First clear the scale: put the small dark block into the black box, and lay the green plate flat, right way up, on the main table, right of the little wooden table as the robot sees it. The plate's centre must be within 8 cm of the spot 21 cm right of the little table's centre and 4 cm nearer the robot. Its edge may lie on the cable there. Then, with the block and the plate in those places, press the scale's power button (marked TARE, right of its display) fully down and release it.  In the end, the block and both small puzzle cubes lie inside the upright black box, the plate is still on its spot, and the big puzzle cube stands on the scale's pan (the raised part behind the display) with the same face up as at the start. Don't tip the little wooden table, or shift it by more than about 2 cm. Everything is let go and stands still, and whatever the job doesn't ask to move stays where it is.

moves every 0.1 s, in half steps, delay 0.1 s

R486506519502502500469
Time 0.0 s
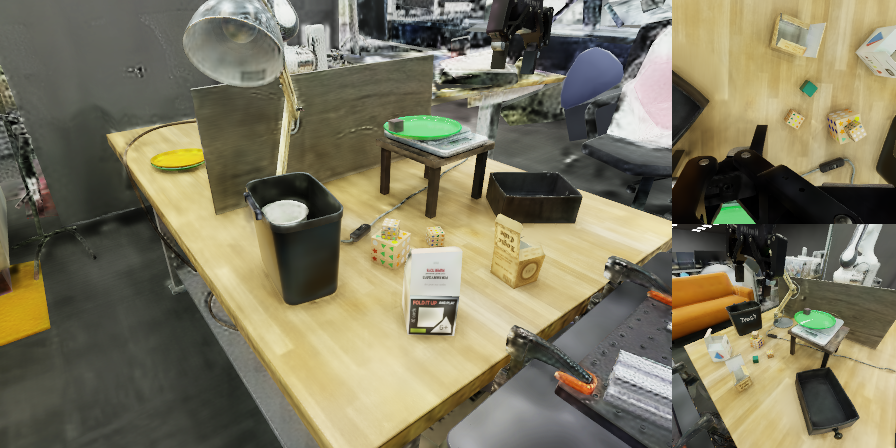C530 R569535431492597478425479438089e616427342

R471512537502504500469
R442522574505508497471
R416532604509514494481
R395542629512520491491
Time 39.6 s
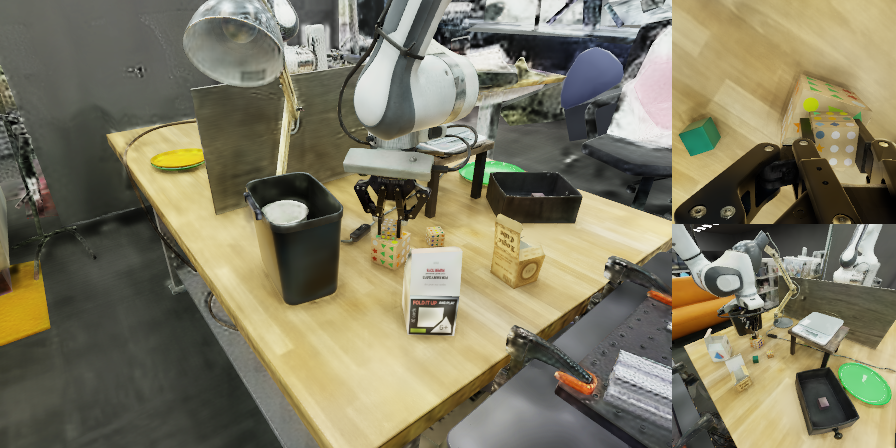C530 R522602423501600500405501531030e568449364

R502498498500500500472
R502498498500500500472
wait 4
R502478500
R502456500
R520416508
R539382512
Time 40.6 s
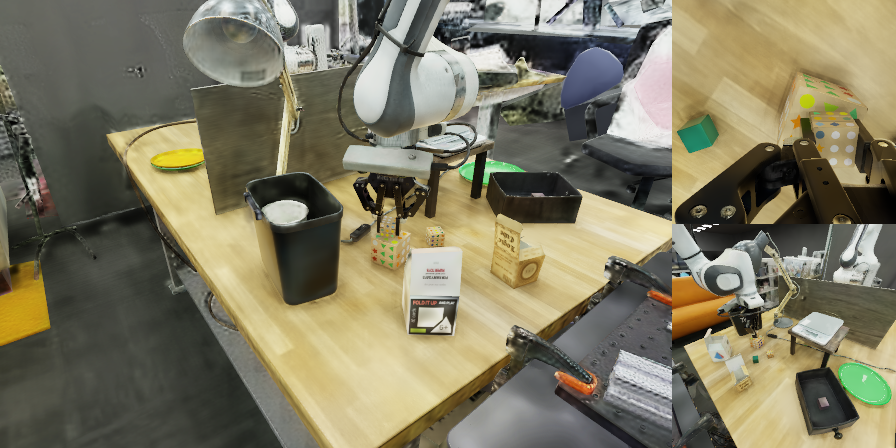C530 R521600424500600501405499532029e570448364

R586384528497494497490
R624400543497490497490
R655438552497486497490
R669470559497484497490
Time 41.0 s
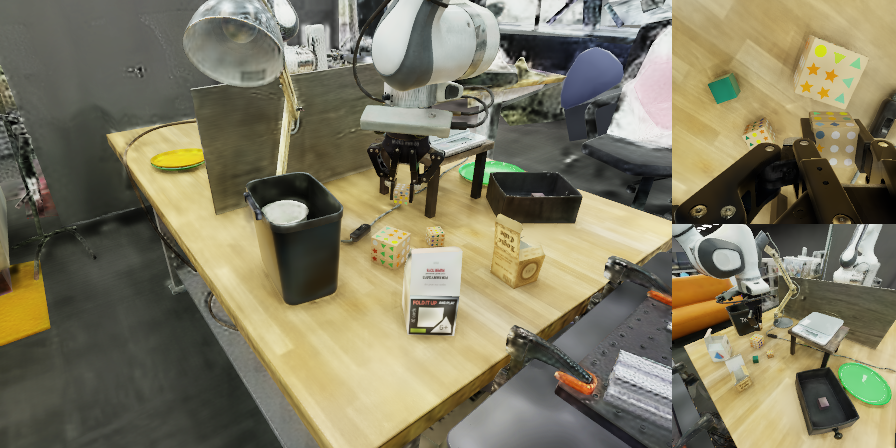C530 R527587429499600502405499530029e577441360

R671490563497482495490
R666498564497480495490
R658500568499478496490
R654500569500478498490
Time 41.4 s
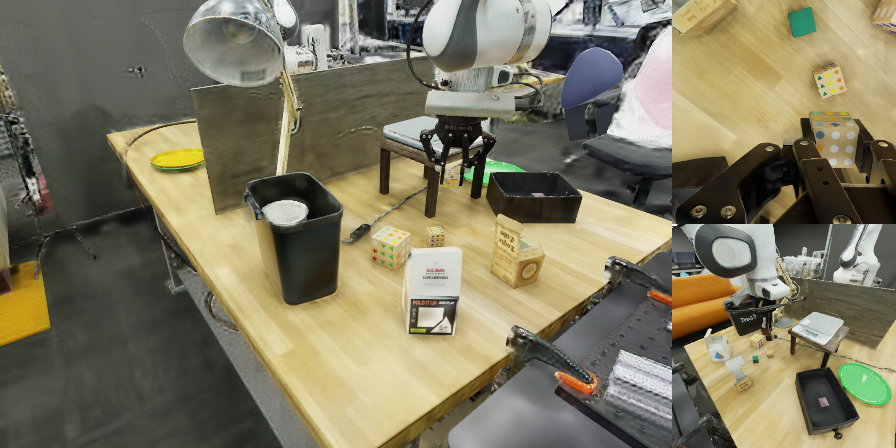C530 R552584440500600501403499524029e587438364

R653502573500478498490
R652504575500480498490
R648518576500482498490
R643530581500484498490
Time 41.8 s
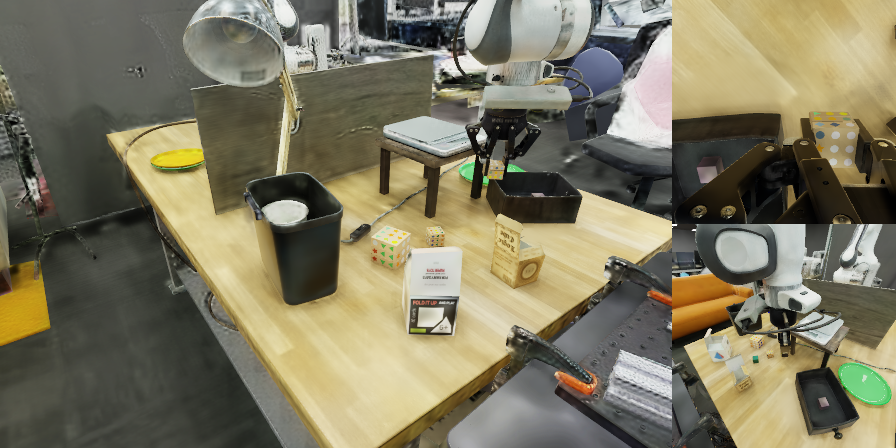C530 R579585452500600501401500512029e594438370

R623544577498486498490
R608552573498488498490
R574550559498492498490
R550544549498494498490
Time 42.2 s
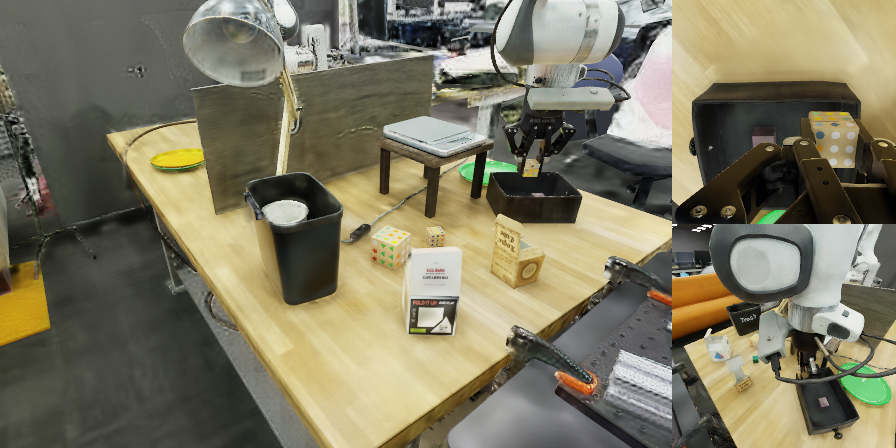C530 R599588461500600501400500506029e598441377

R522530534
R506518525
R498510519
R497506515
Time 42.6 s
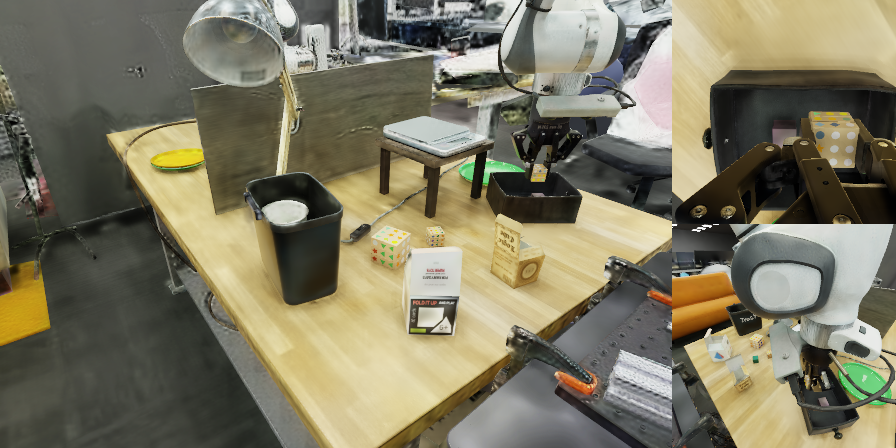C530 R604592464501600500400501504029e598445382

R501506512
R502506510
R503506505
R502504502
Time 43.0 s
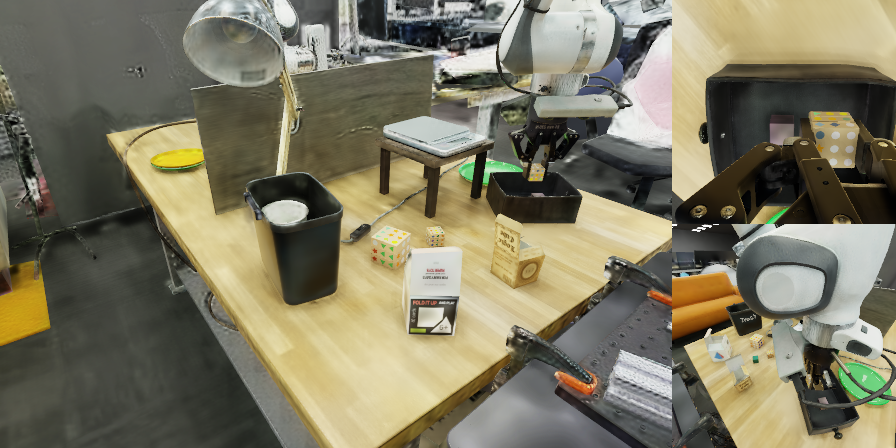C530 R604593466501600501400501504029e598445383

hold
hold
R497498497
R498498498
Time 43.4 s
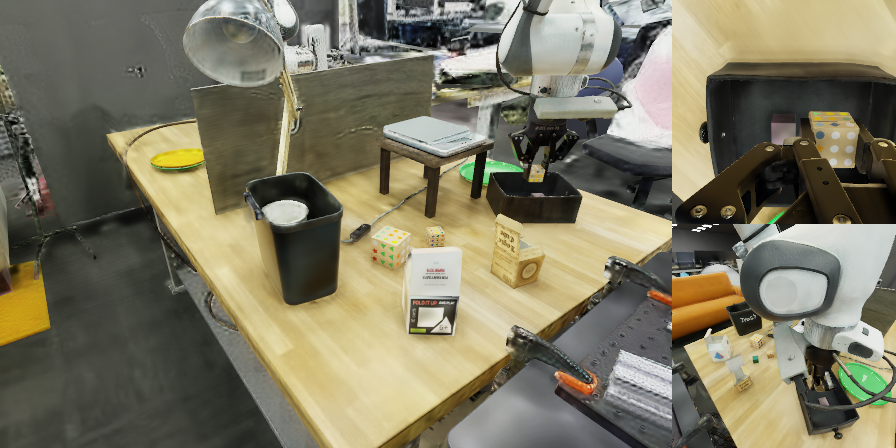C530 R604593466501600500400501504029e598446384

R500498498
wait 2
R499518506
R499538513
R499564513
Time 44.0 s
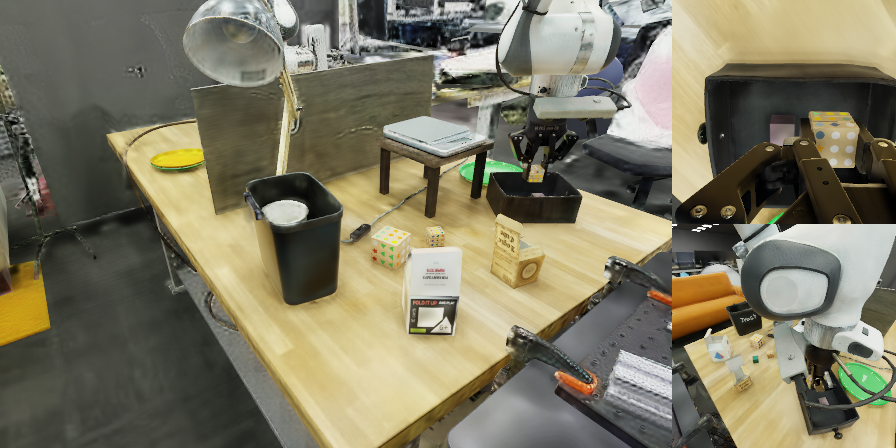C530 R604594466501600500400501504029e598446384

R501586512
R503590514
R505588513
R508572508505500497490
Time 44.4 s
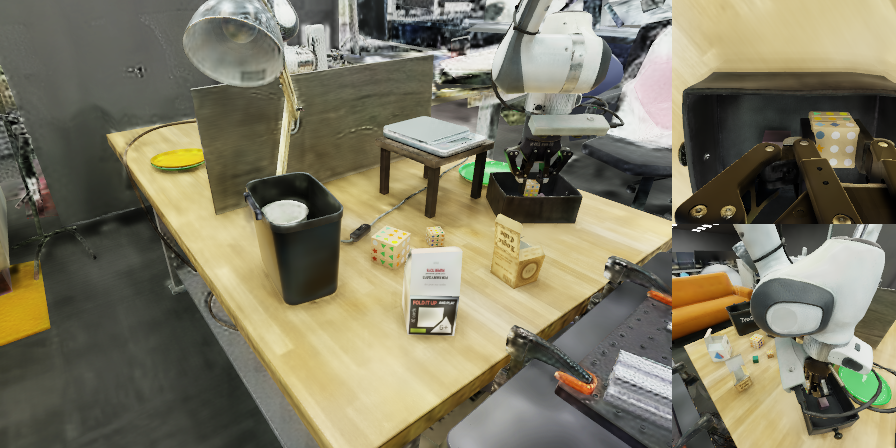C530 R603602466499600498400500504029e597451389

R509556502506500499490
R509534502506500499490
R505516505506498499490
R504506509506498499490
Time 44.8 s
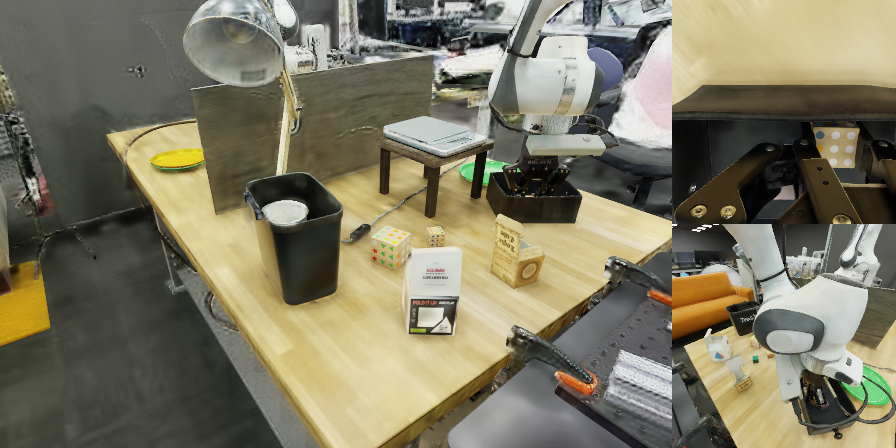C530 R603612465500600498400500504029e596457394

R503502512506500499490
R502502510506500499490
R504502507506500499490
R503504505
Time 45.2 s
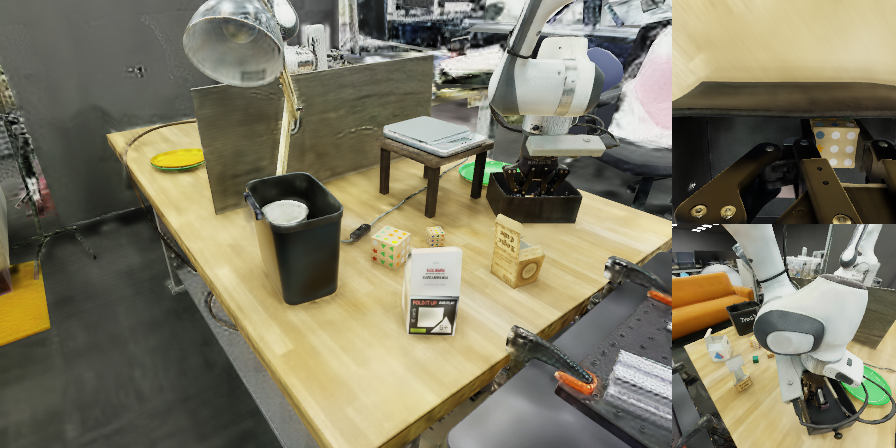C530 R604612466500600499400500504029e596457394

R504504501
R503502497
R501500496
R501500496
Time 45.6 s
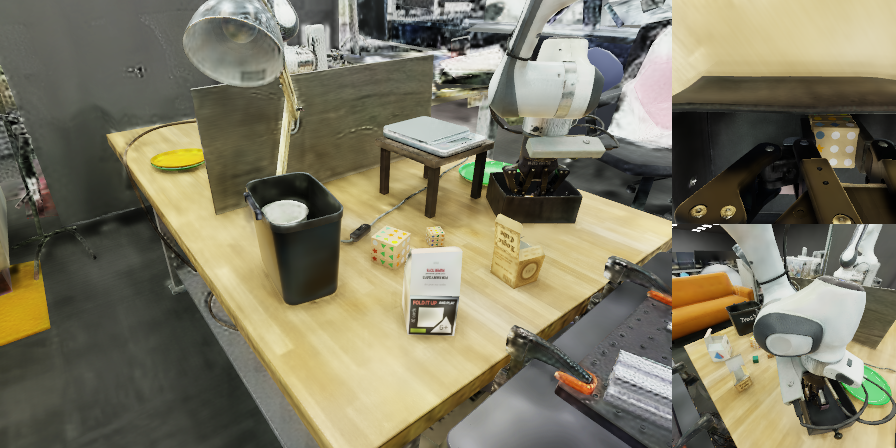C530 R604612466500600500400500504029e596458395

R499498496
R501498496
R499498496
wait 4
R500496500500500500517
R500496500500500500517
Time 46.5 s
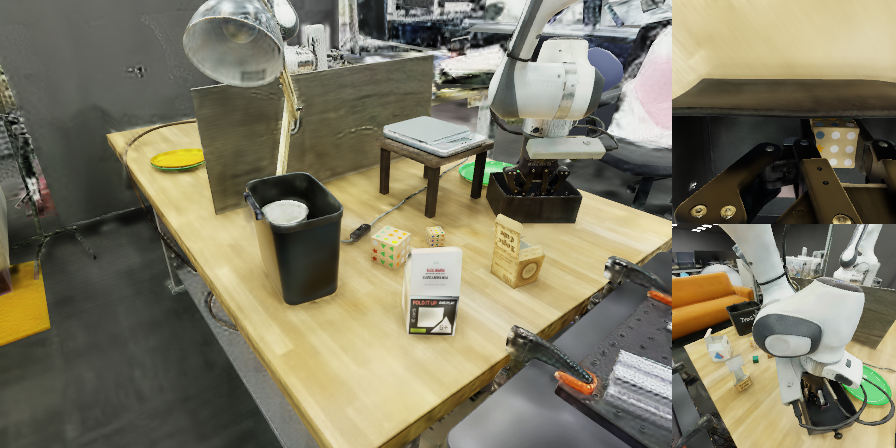C530 R604613466500600500400500503029e596458395

R500496500500500500517
R500496500500500500509
hold
hold
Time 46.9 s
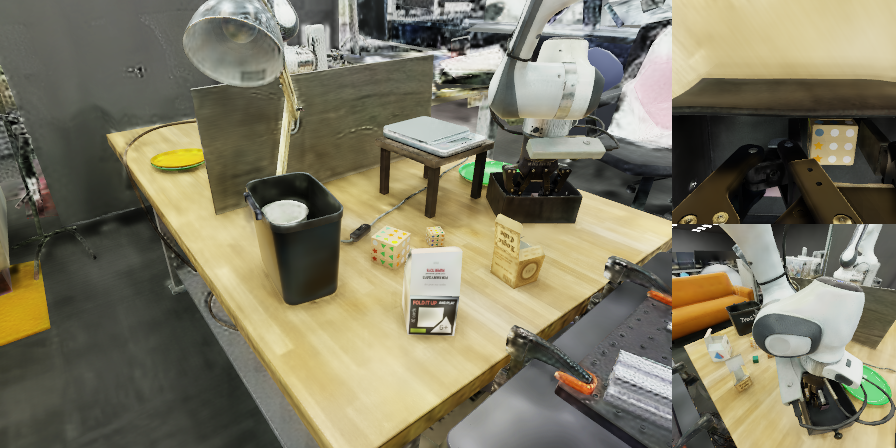C530 R604613466500600500400500503046e596458395

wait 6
R500476500
R500450500
R497400497
R494360491
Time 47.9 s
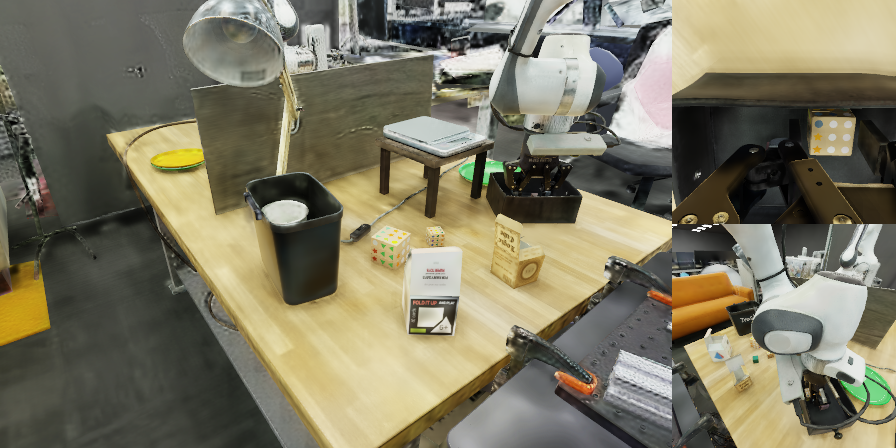C530 R604609467500600502400500504046e597455392

R459346470
R425346449496498499500
R383396423496494499500
R355444407496490499500
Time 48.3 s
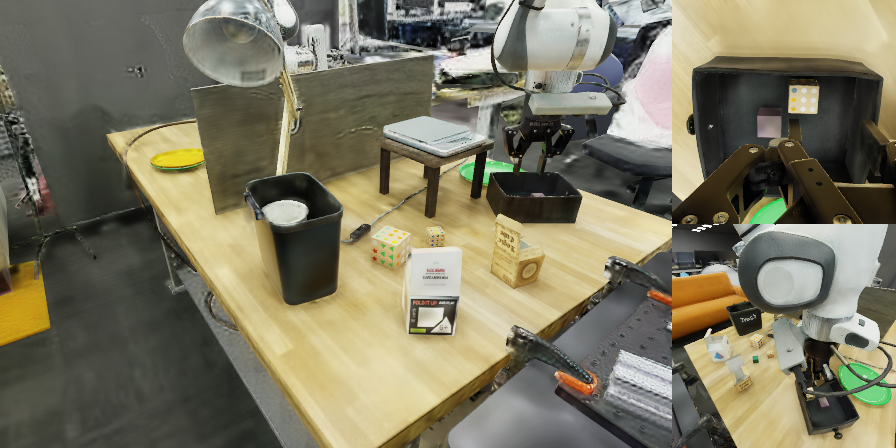C530 R598589466500600502400500501046e597444381

R345486401497488497500
R346508403497486495500
R348524412499486496500
R350532424503486495500
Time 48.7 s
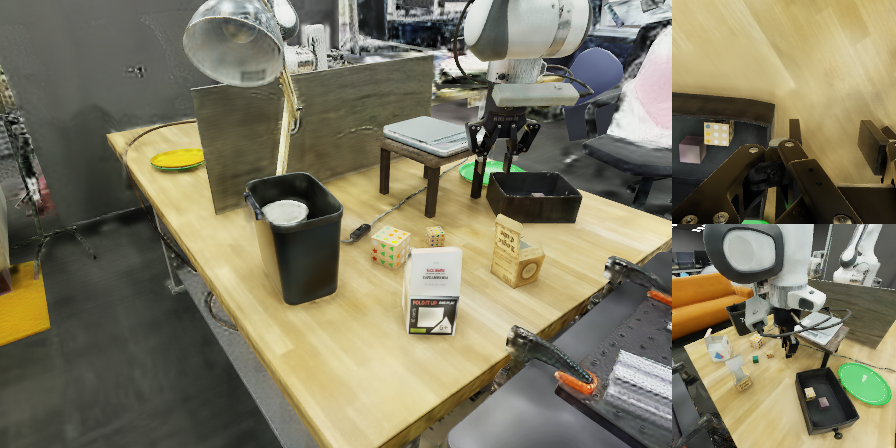C530 R576584452499600499400499495046e594438370

R370544438503490497500
R385556451503492495500
R418558471503496495500
R442556488
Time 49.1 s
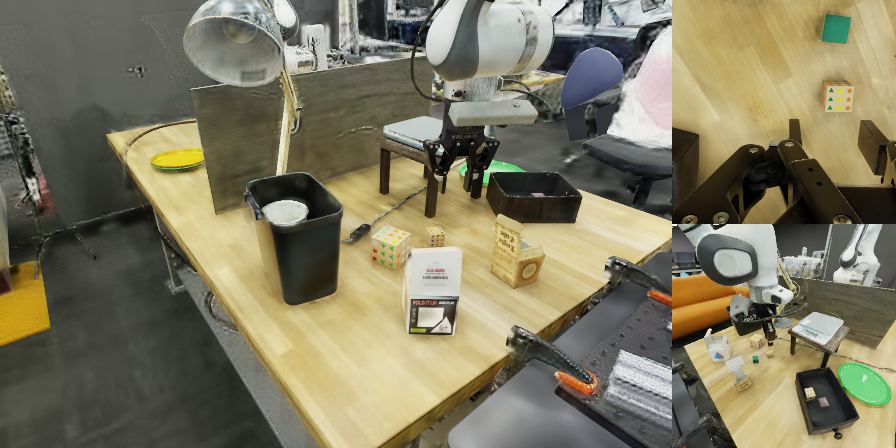C530 R552589438499600499401499486046e587439367

R466542505
R481528516
R486516521
R488512521
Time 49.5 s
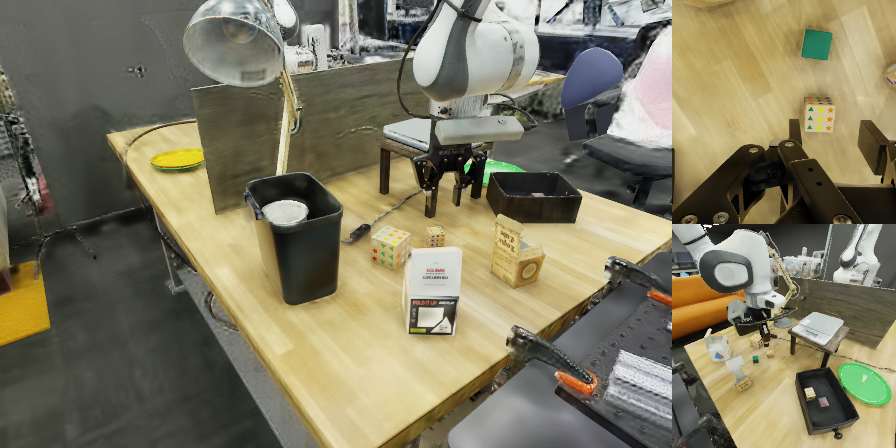C530 R548594435500600499401500484046e583442368

R488510521
R488510519
R489512517
R492510512
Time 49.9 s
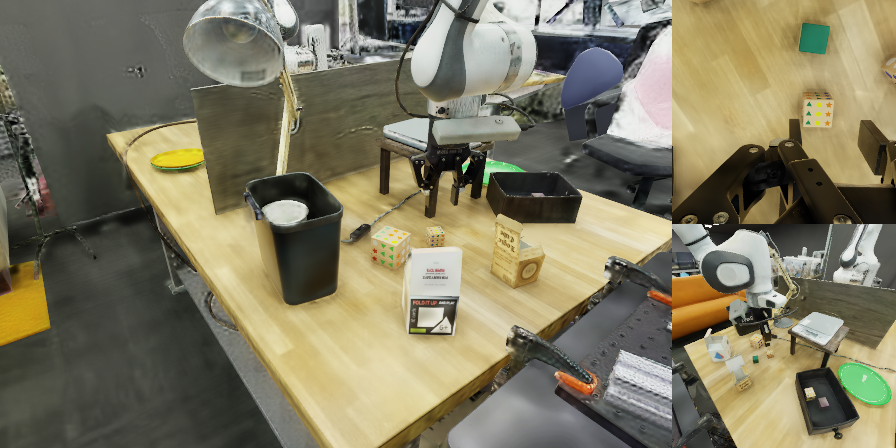C530 R547594436500600500401500485046e582442368

R495508507
R498504502
hold
R499498496
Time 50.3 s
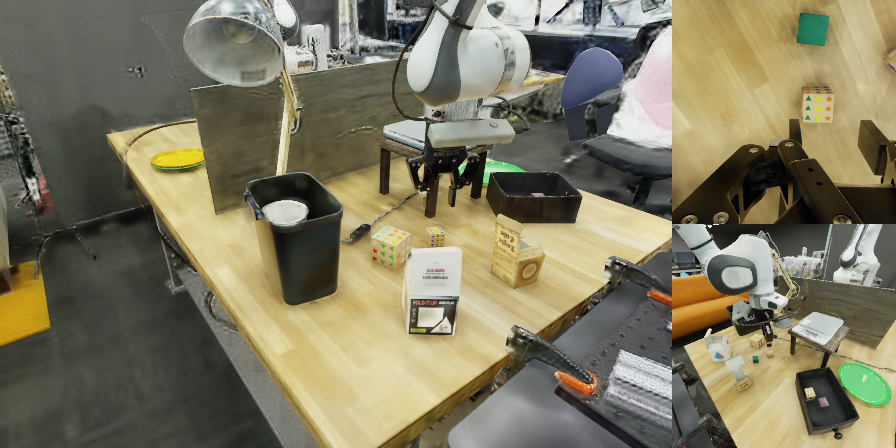C530 R547596438501600500401501486046e581444370

R499496496
R499496496
R502496498
R502496498
R502496498
R502496498
R502496498
R497516505500500500516
R492538510500500500516
R492570512500500500513
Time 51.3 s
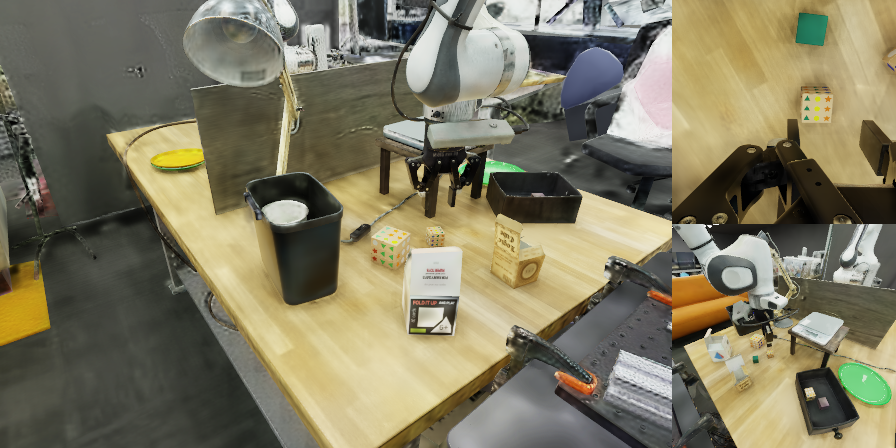C530 R546596438501600500401501486053e580445370

R495600513
R499606515
R501602516
R506582511
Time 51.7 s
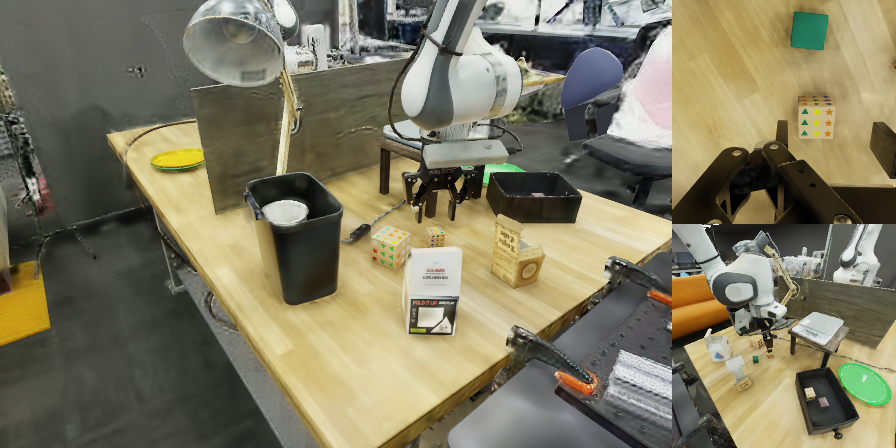C530 R546604437501600501401501487062e577449374

R507564505
R507542505
R503526505
R502516508
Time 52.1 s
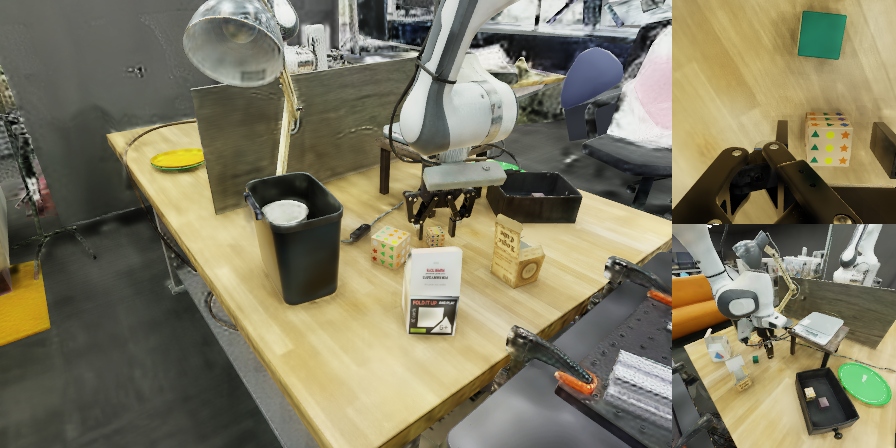C530 R547614437502600501401502488062e573455379

R500512508
R499510506
R501510506
R501510504
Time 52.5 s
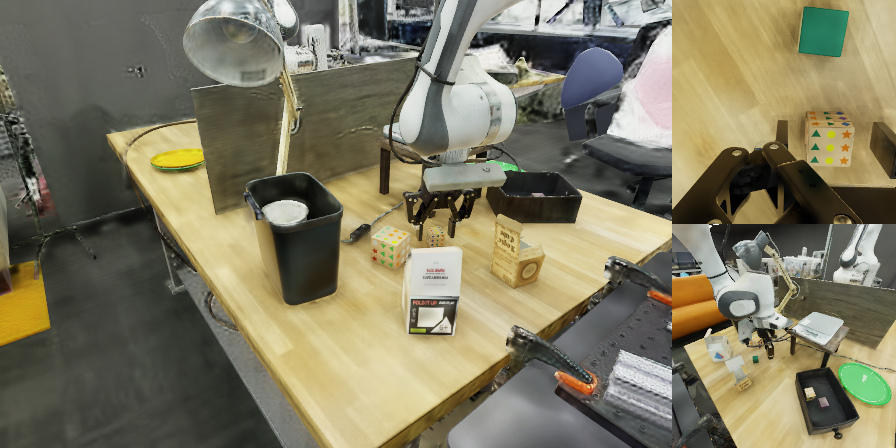C530 R547615438501600501401501487062e573456380

R500508502
hold
hold
hold
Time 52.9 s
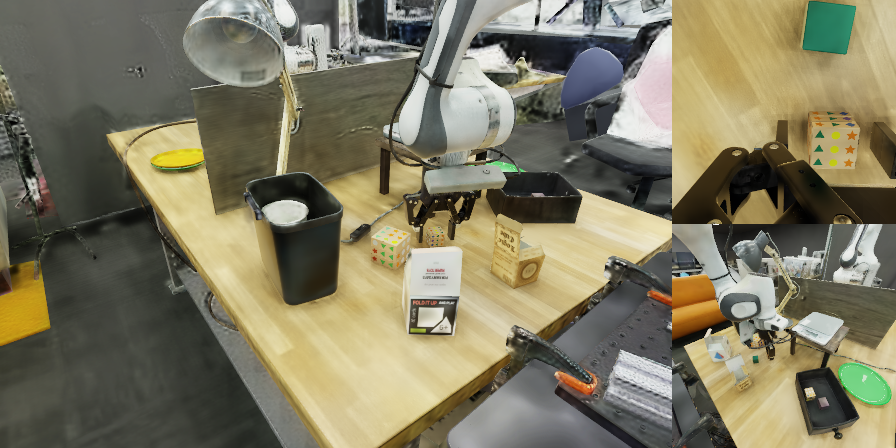C530 R547616438501600500401501486062e573457381

hold
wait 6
R502496498500500500460
R502496498500500500460
R502496498500500500460
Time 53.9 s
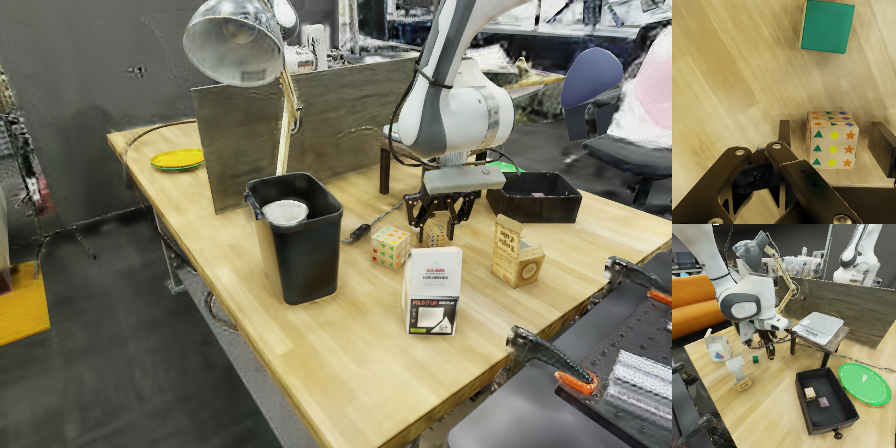C530 R547616438501600500401501486059e573457381

R502496498500500500460
R502496498500500500461
R502496498500500500470
R502498498500500500471
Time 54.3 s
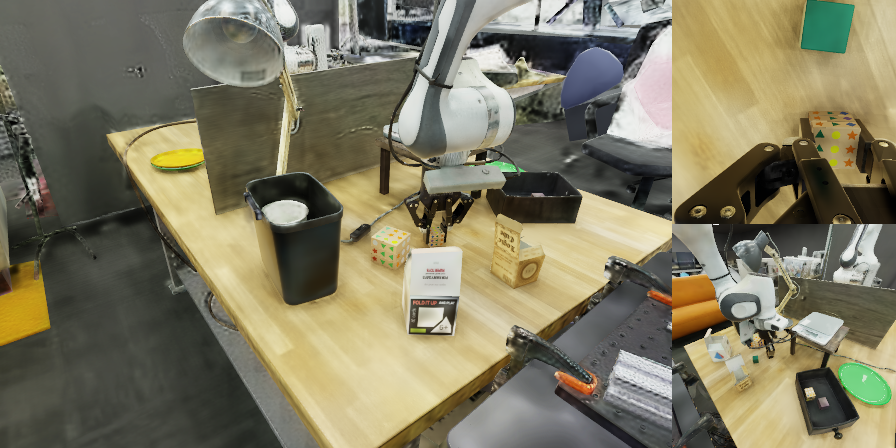C530 R547616438501600500401501486030e573457381

R502498498500500500471
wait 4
R502474500
R500452500
R500404500
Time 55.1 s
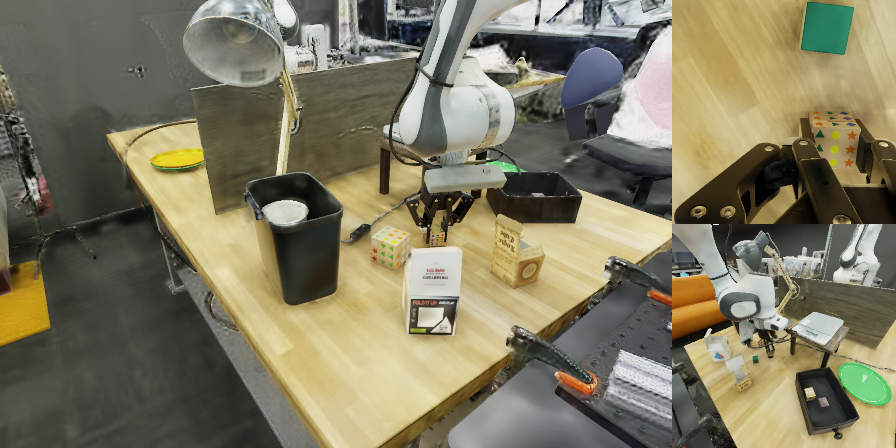C530 R547615438500600501401500486030e574456380

R503364497
R524338505
R544326515
R587364542497506497490
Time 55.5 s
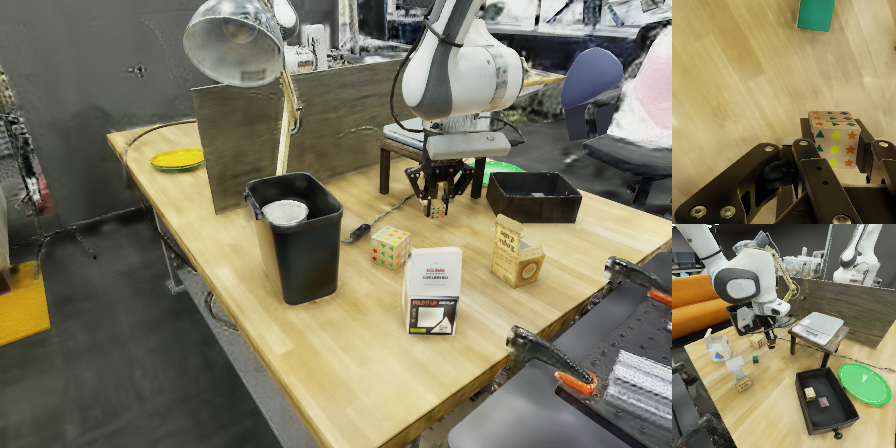C530 R546601441499600502401500486030e578448373

R621408566497510497490
R645458583497512495490
R654492595497512495490
R654510606495512495490
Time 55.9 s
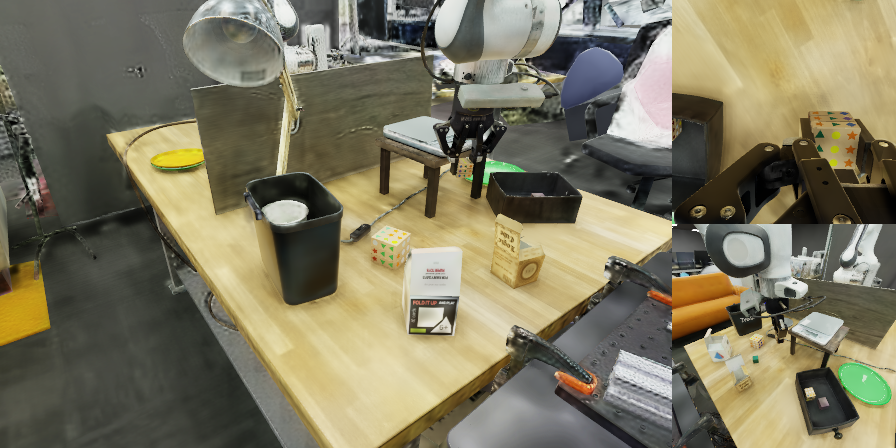C530 R563583451498600502400498491030e590439368

R646516614495512495490
R637528622495512495490
R634538624495512495490
R617554616495510497490
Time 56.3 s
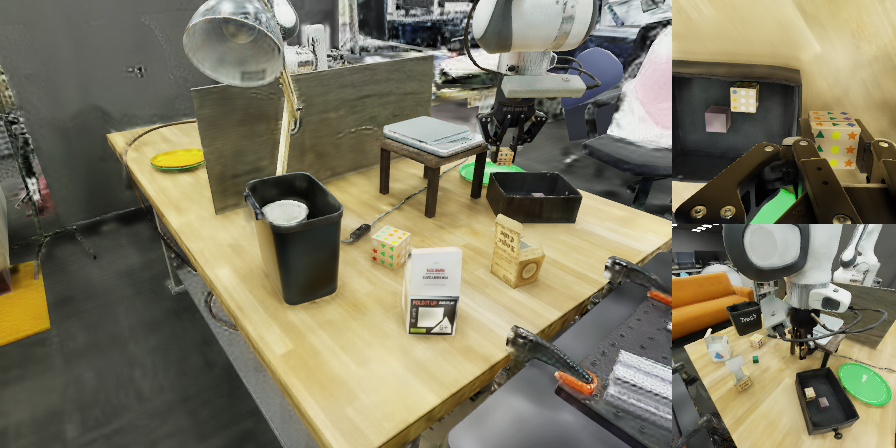C530 R586583465499600502400499499030e595441375

R603564606495506497490
R574562584495504497490
R547556567
R518542547
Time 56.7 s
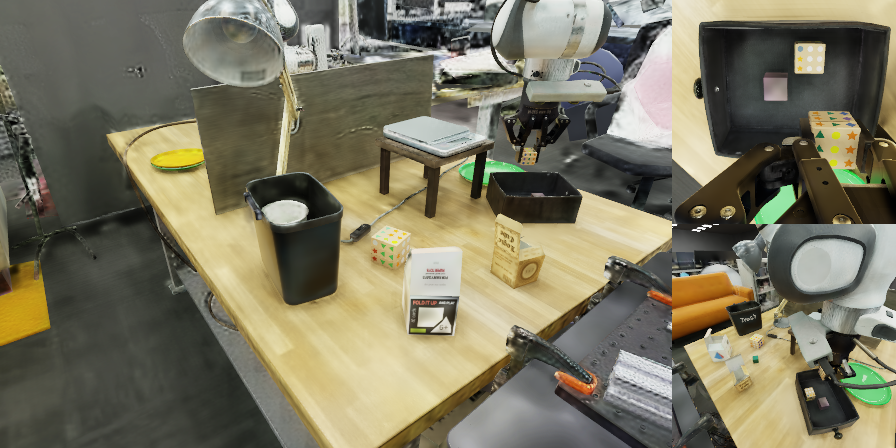C530 R602588476500600503400500504030e597447385

R503528532
R495518522
R493514516
R497512515
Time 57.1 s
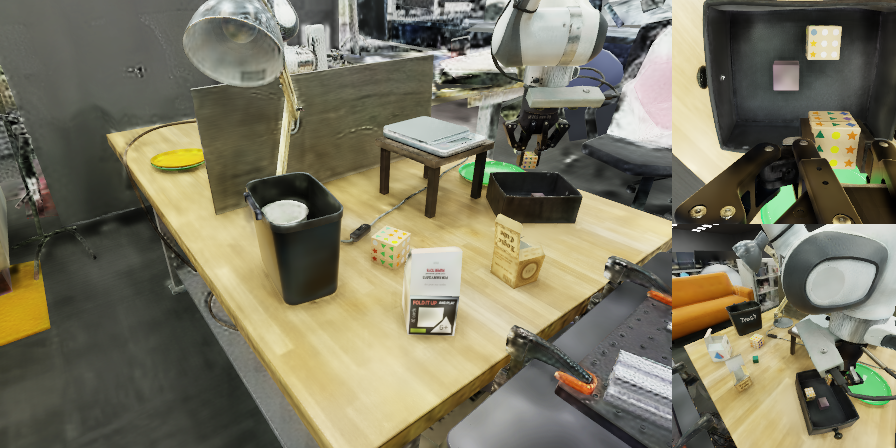C530 R605591480501600502400501504030e597451389

R499512513
R501512512
R500510510
R501508506
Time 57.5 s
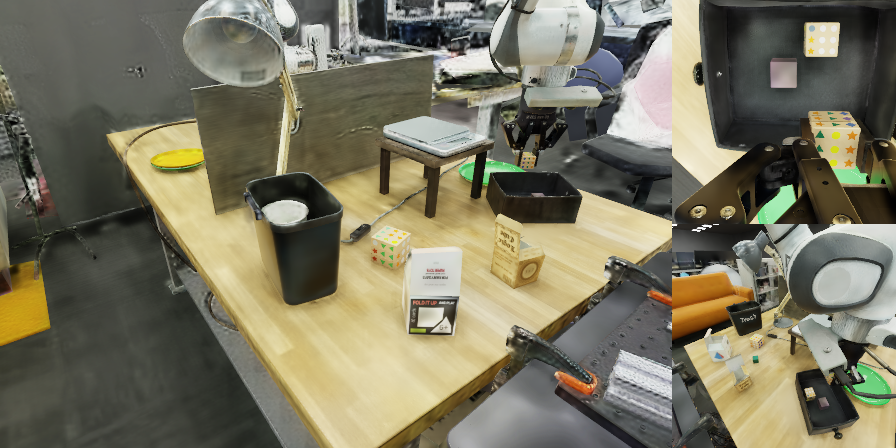C530 R605592481500600501400500504030e597452390

R500504502
hold
R500496498
R500496498
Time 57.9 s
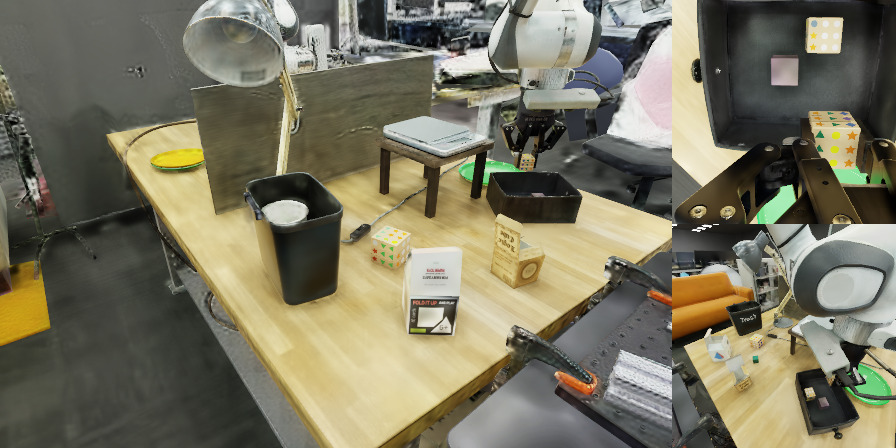C530 R605593482501600500400501504030e596454391

R499496496
R499496496
R499496496
R499496496
R499496496
R499496496
R497516503
R496536509
R496564511
R501588512
R506596517
R508594519
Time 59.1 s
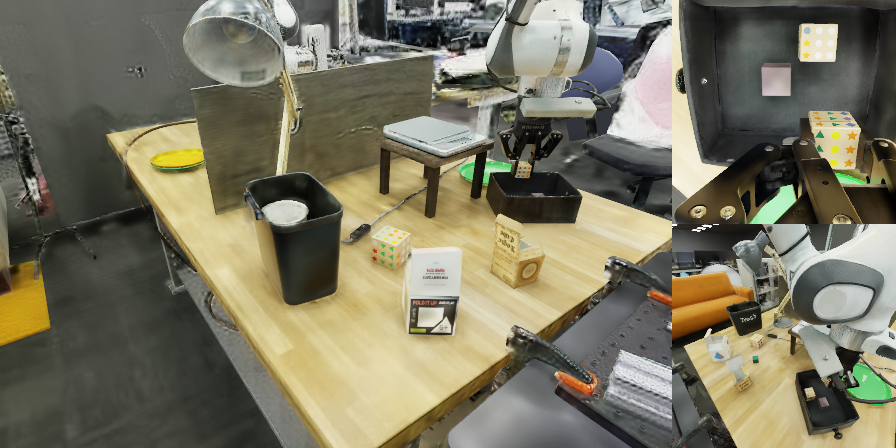C530 R603599481499600499400499504030e596457394

R509578514505498497490
R508564508505498497490
R508542508
R507526513
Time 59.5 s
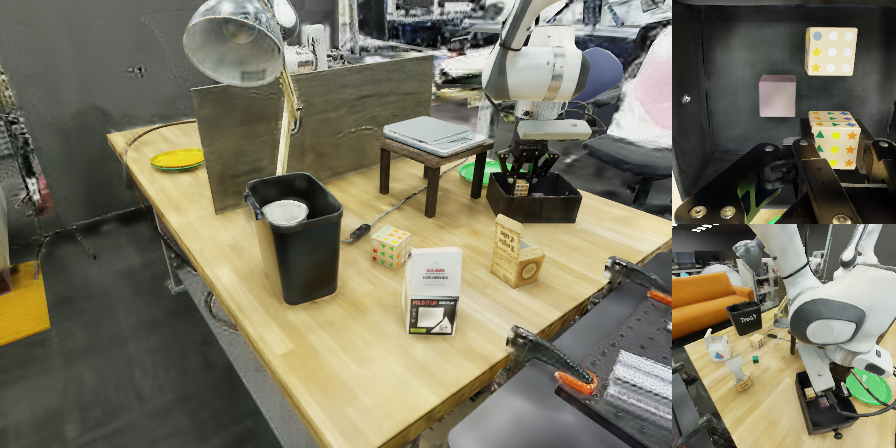C530 R604610480500600498400500503030e596462398

R505516515
R505512515
R505512515
R505512513
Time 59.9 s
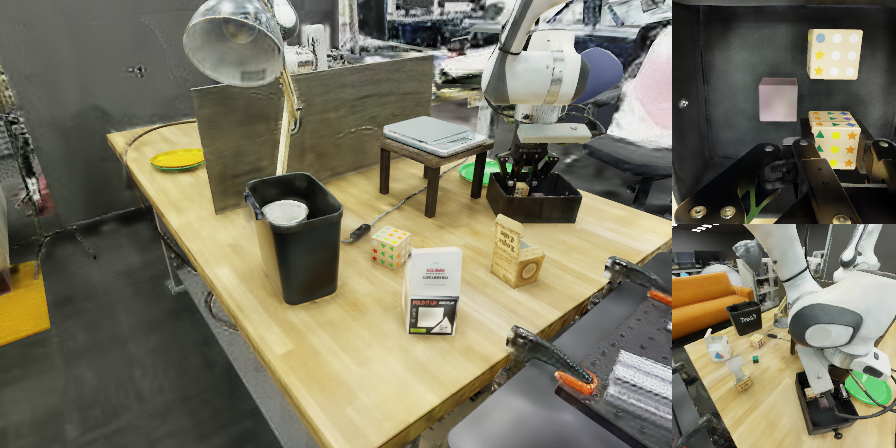C530 R604611480500600499400500503030e595463399

R505512511
R502510508
R501508506
R501502504
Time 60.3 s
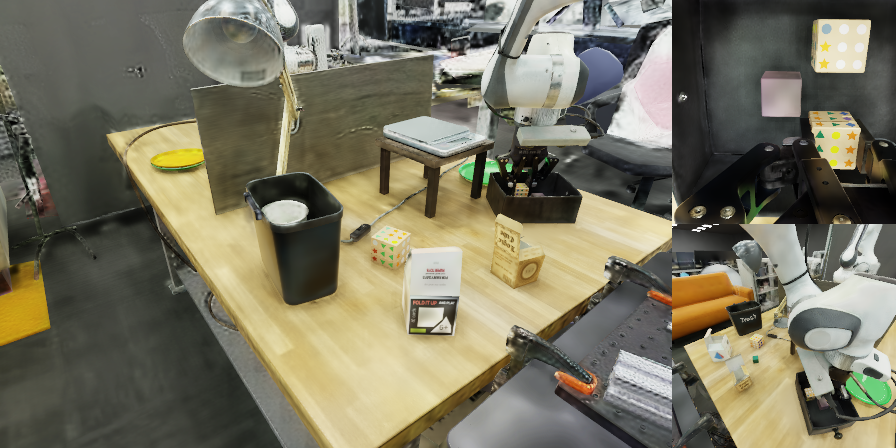C530 R605612481500600500400500503030e595464399

R500500502
hold
hold
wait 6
R500498498500500500516
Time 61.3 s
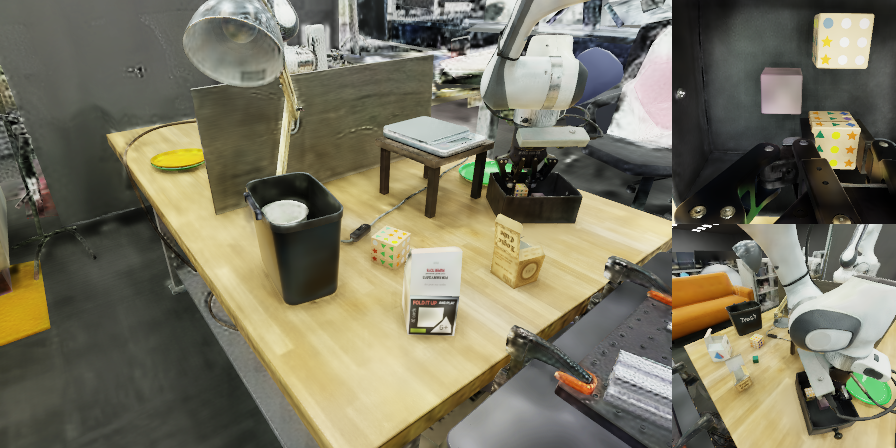C530 R605612482501600501400501503030e595465400

R500498498500500500516
R500498498500500500516
R500498498500500500508
hold
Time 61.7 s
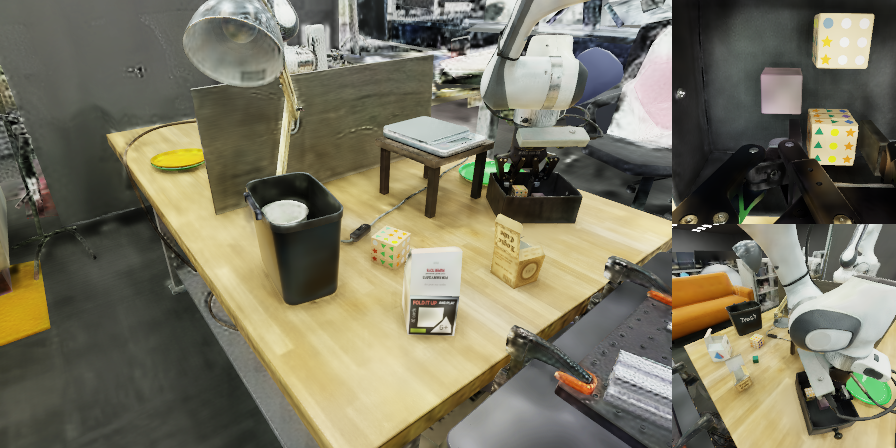C530 R605612482501600501400501503046e595465400

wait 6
R500474498
R500452498
R499406494
R499368488
R473348463496494499500
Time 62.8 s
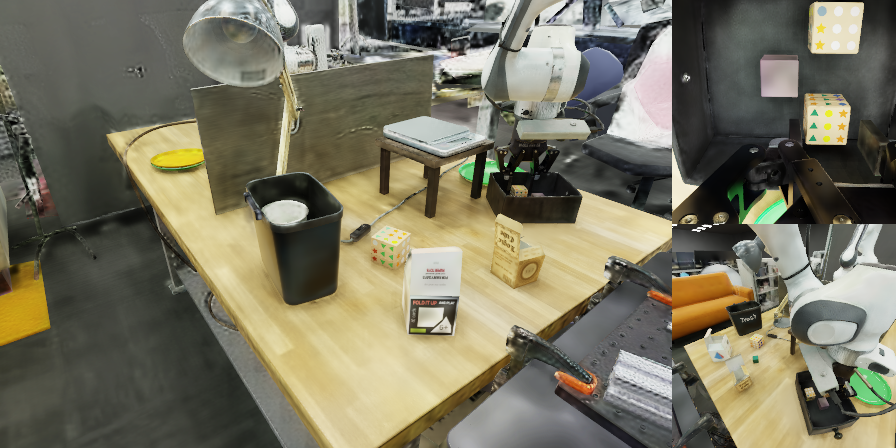C530 R604606484500600503400500503045e596461397

R448344442493490497500
R411386409493480497500
R385430386495470495500
R372474372495460495500
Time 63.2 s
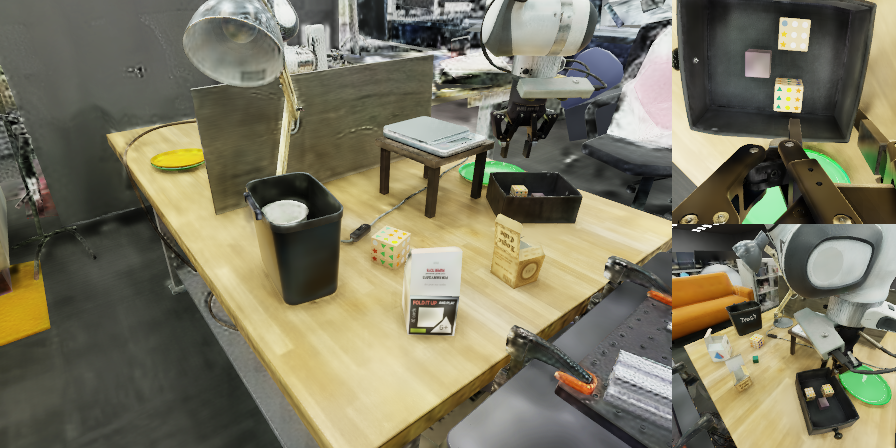C530 R598587482498600503400498497045e596450387

R369498371497456495500
R369506379501450494500
R373506387503446495500
R374502392503442495500
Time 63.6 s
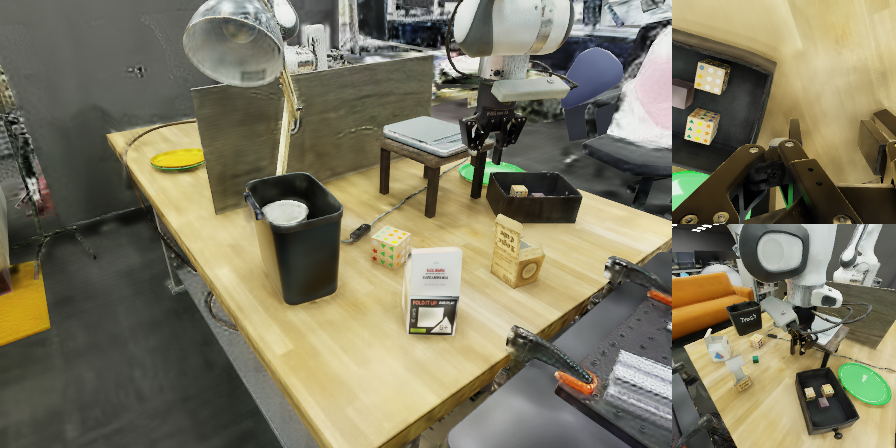C530 R572585461499600499404498472045e592443376

R375500396503440497500
R376498400503440497500
R374500401503440497500
R374502403503444497500
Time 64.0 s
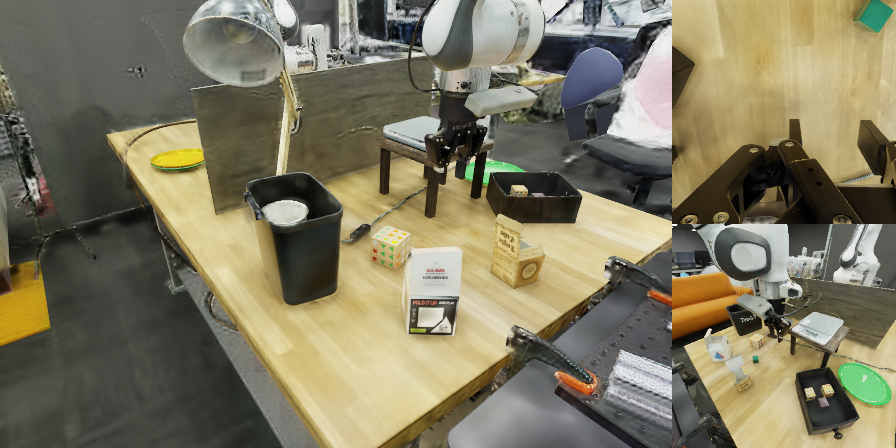C530 R551586445499600499417499445045e588440369

R373506405503448497500
R387506416506458499500
R400508428506464499500
R428508452505476497500
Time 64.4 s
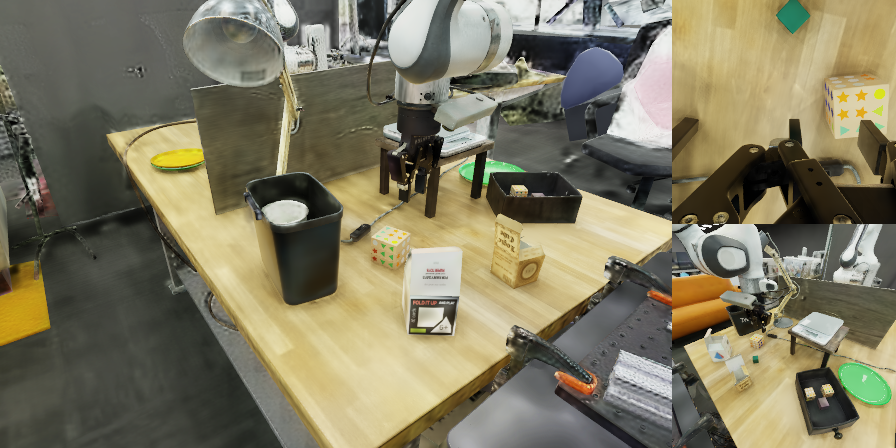C530 R530587429499600499434498425045e583440365

R450510470503484497500
R474510493503492497500
R489510506
R495510515
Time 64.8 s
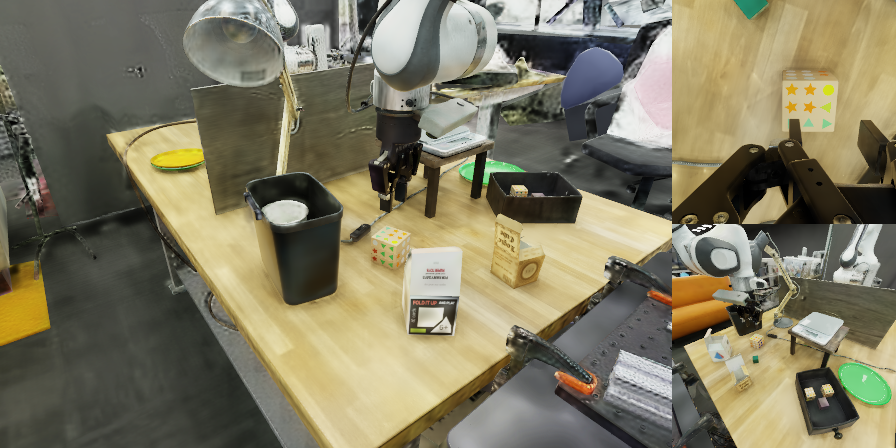C530 R522587421498600499441498419045e581440362

R498510517
R498510517
R498510517
R497508515
R497506513
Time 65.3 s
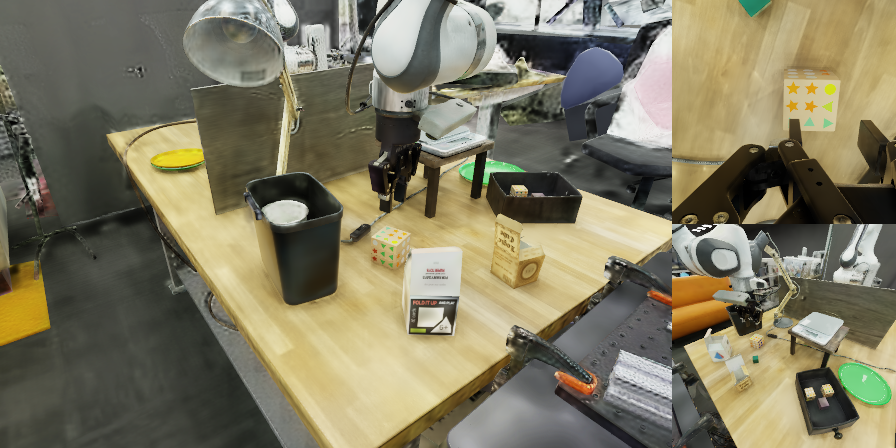C530 R522587422499600500442499419045e580440363

R498504509
R499502504
hold
hold
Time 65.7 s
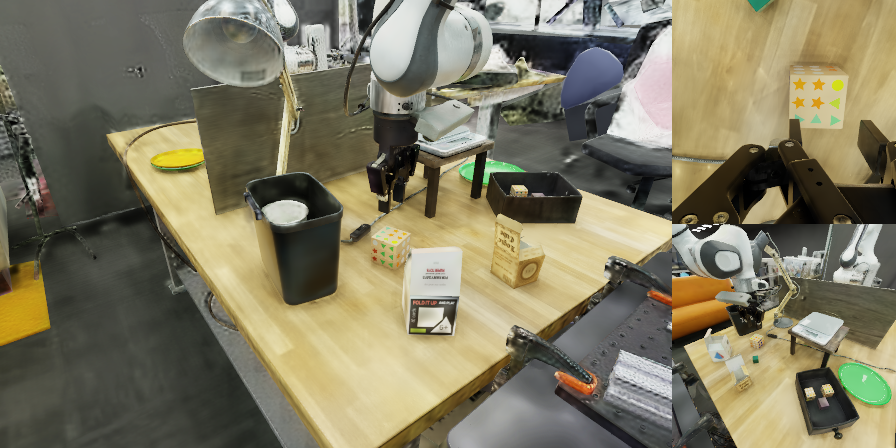C530 R522588424500600500441500419045e579441364

R500496498
R499496496
R499496496
R501498496
R502498498
R502498498
R502498498
R498522500500500500540
R493548506500500500540
